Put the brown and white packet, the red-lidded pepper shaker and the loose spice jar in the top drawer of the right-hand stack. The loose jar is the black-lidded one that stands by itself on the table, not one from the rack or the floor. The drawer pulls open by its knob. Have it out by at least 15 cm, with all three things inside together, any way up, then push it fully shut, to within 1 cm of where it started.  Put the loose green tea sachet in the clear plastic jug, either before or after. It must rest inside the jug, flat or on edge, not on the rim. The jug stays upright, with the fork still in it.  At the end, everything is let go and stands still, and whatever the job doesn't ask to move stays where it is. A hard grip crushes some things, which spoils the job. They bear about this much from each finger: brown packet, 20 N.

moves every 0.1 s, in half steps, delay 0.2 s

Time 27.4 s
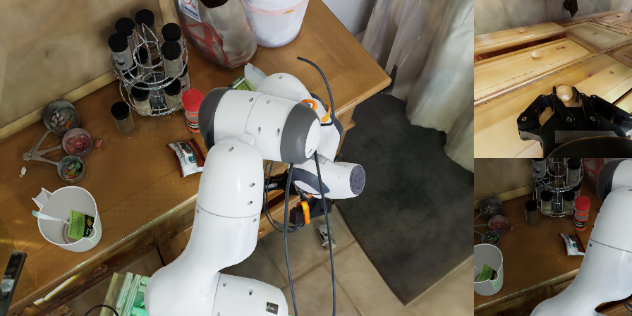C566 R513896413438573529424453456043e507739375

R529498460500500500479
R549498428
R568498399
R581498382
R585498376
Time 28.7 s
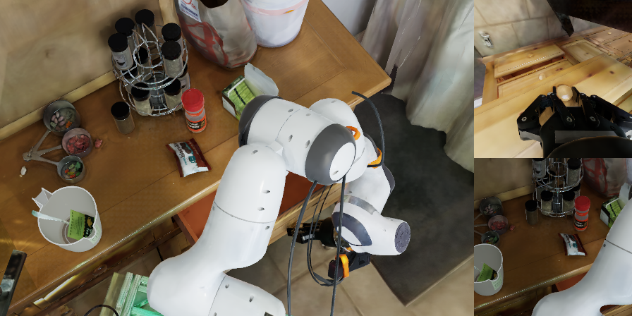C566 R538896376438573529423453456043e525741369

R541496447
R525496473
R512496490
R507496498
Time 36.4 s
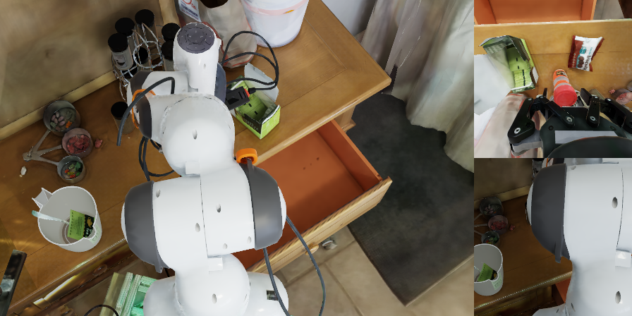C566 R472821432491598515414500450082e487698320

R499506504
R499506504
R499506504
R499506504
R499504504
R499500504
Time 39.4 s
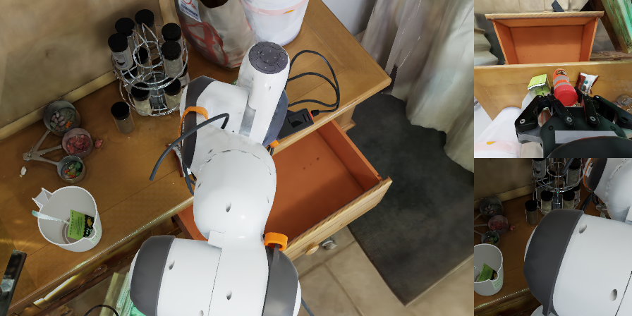C566 R509810408490599513414498450053e491698294

R655550484
R652568515500498494490
R646588544498498493490
R641604564498498493490
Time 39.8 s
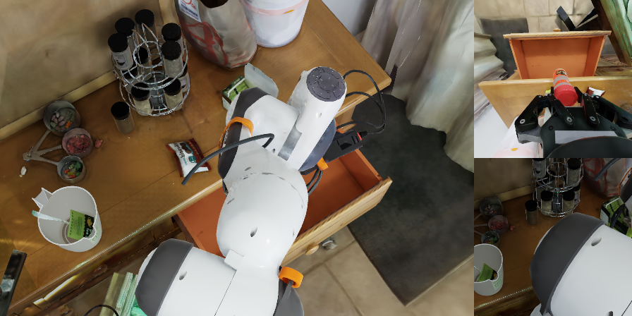C566 R531813401488598516414498450053e494698295

R624628570498498495490
R609646569498498495490
R582664555496498492490
R563676542496498492490
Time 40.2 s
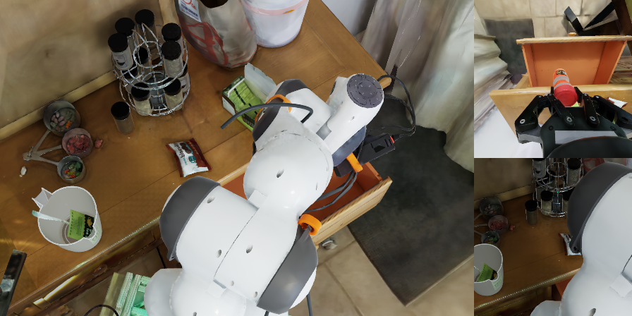C566 R548828408488598516414498449053e499699317

R543682528498500493490
R527684518498500493490
R521676514500500494490
R518666509
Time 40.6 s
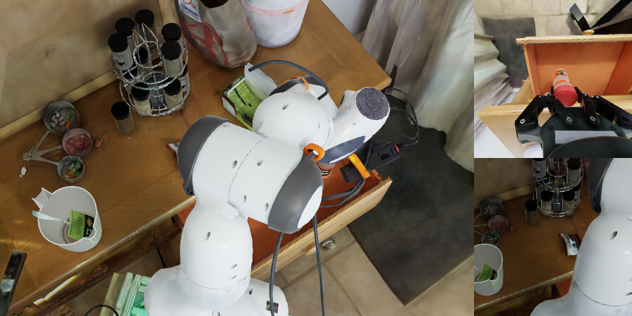C566 R554853412489598515414498449053e504708343

R518636509
R520610509
R517574511
R517548512
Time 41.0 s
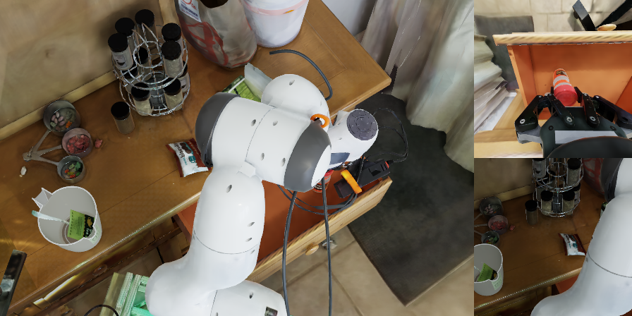C566 R554876412489599513414498449053e509719358

R513530511
R512522509
R511512506
R509506503
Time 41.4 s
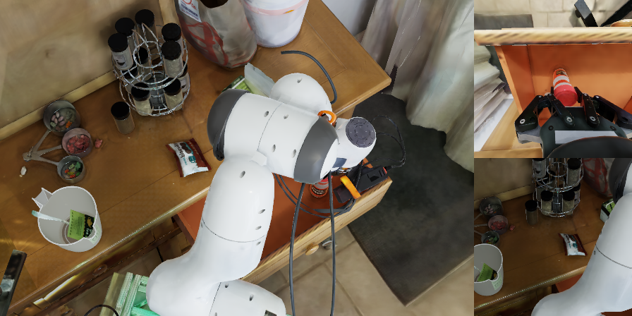C566 R555883413489598514414498448053e512725363

R508502501
R508498501e519498490
R508498501
R505498498
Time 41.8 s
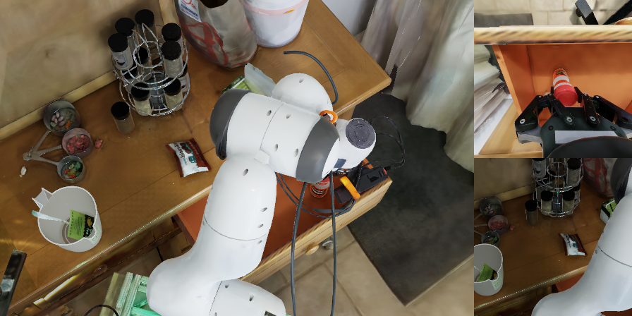C566 R555884413490598514414498448053e513726364

R504498495
R499498496
R498498495
R495498496
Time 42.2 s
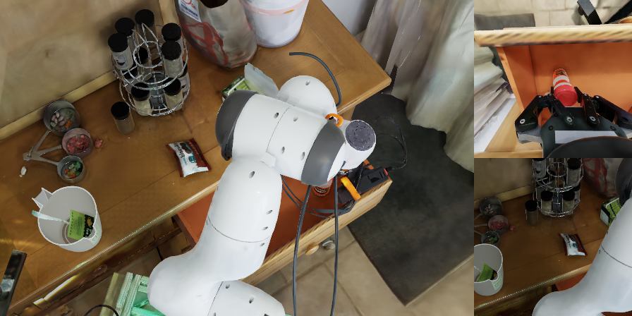C566 R557884414491598516414500450053e515726363

R495498496
R497496497
R499496497
R501496498
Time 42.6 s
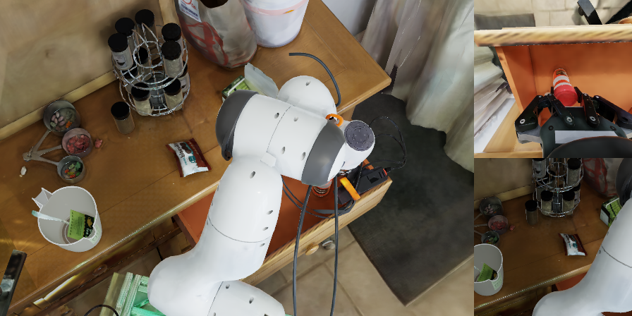C566 R556885413491598515414500449053e515726363

R500494500
R500494500
R500494500500502500523
R500494500500502500523
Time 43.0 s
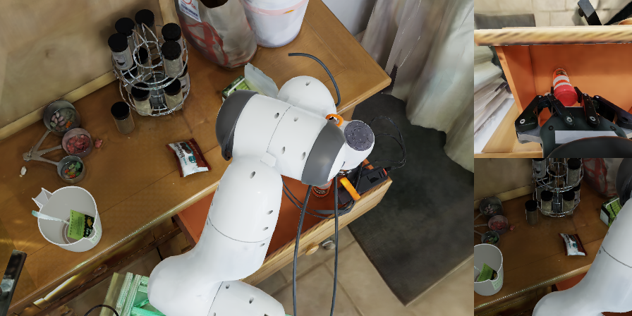C566 R556885413491598515414500448053e515726363

R501496498500502500523
R499498497500502500515
R499472497497502501506
R501448498
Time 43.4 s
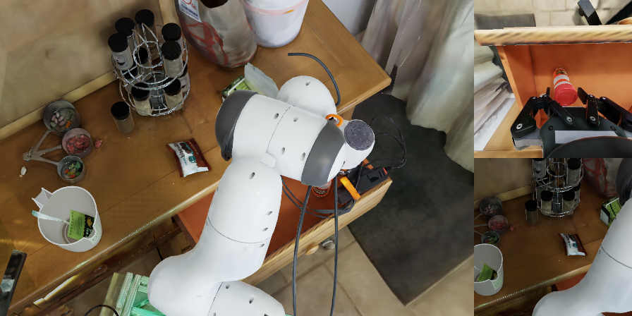C566 R556884413491598515414500449076e515725362

R496402499499502502500
R487366500
R473336499502504505500
R459318496502506505500
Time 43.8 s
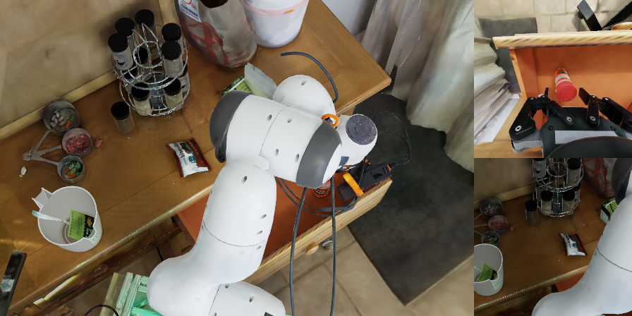C566 R558875414493599514413501450076e511719357

R435316491502506507500
R417320487502506507500
R393334485504512508500
R378346484504518508500
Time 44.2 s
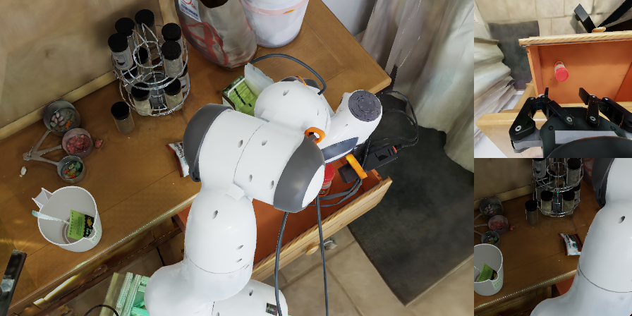C566 R554849415494599515412502452076e502706340

R358366481505526508500
R347382481505534508500
R335404481506538506500
R328420482506538506500
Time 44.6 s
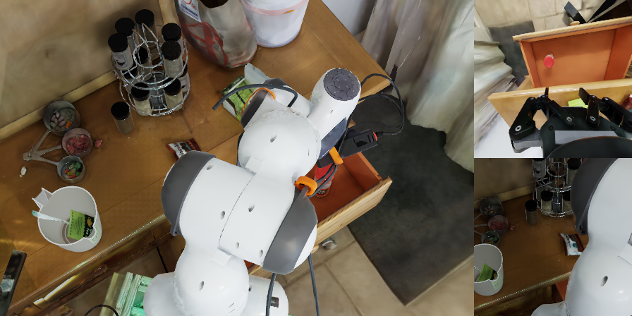C566 R536828414495598518407502463076e497698316

R327442480505538504500
R331456479503536503500
R334468483502536501500
R336474488502536501500
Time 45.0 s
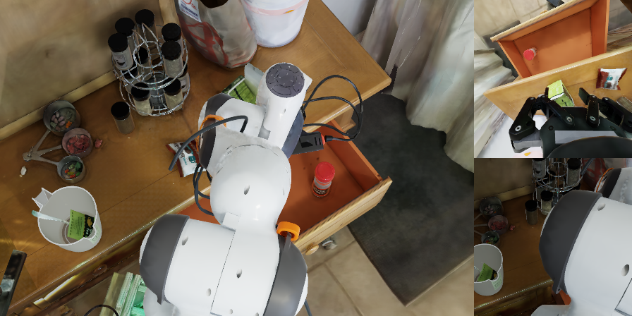C566 R509818413496597523402500481076e492697298

R338476495502536501500
R338474501502536501500
R335474510501536503500
R333472516501538503500
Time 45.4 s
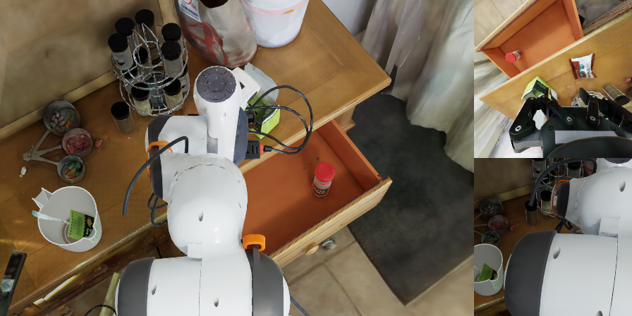C566 R483814412501597526400501499076e486698291

R330468528501540504500
R331466537499544504500
R334468546499544504500
R334472555497546503500
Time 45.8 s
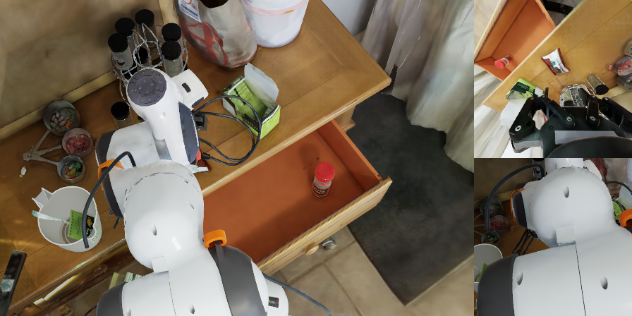C566 R459809413506595530402501519076e479699290

R330476564497546503500e485488637
R326478569494546504500e497492667
R360524569496554505500
R395568566495562507500
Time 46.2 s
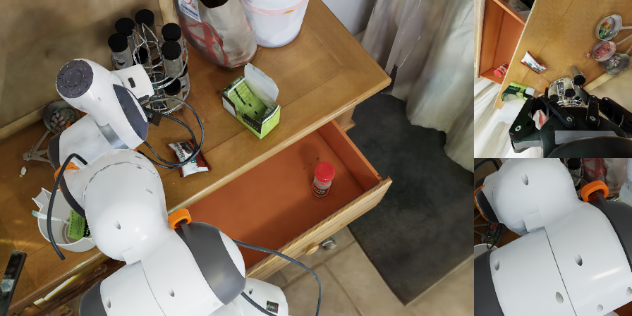C566 R437804418516593533409501541076e475699299

R438596554493556508500
R461602543490548509500
R471574532490532509500
R475542523491518507500
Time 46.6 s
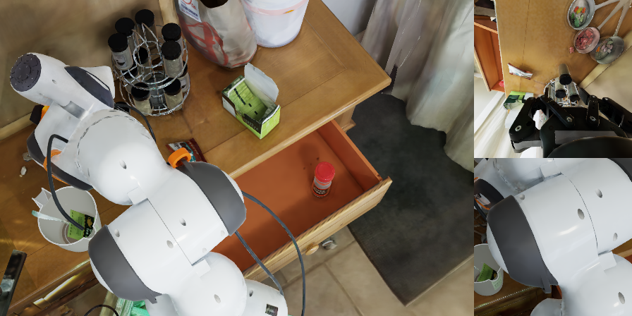C566 R428813424525592531423499564076e476699318

R476516515492510505500
R480502510492504504500
R482498508493502502500
R483500505493502502500
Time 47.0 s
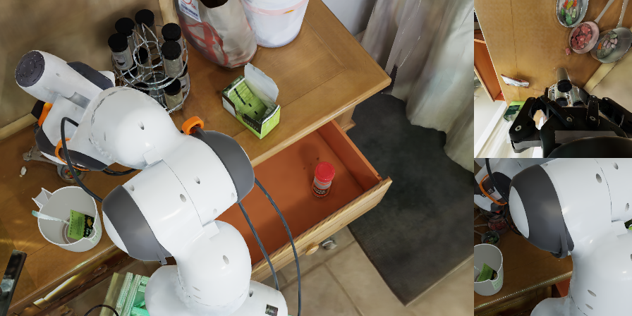C566 R427818426524593528428498569076e478701329

R483502505493502502500
R487506502495502502500
R491506501
R494506498
